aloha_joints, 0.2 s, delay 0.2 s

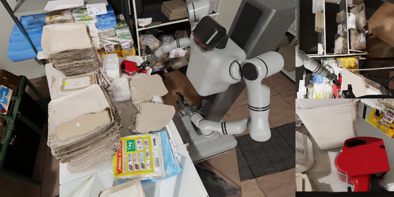R joints -28 117 -83 -86 -151 -30 173, 254 -479 28, 58 -29 -76, -45 -89 -1, 65. L joints 7 -105 132 81 73 54 20, 118 -35 121, 0 -93 -37, 0 37 -93, 65. Camera 503 510 957, -19 -57 -80, -95 31 0
[0.128, -1.834, 2.299, 1.416, 1.281, 0.943, 0.354, 0.98, -0.482, 2.039, -1.442, -1.501, -2.640, -0.516, 3.023, 0.99]

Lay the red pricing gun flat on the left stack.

[0.129, -1.833, 2.299, 1.416, 1.282, 0.943, 0.354, 1.00, -0.481, 2.036, -1.442, -1.502, -2.637, -0.519, 3.023, 0.14]
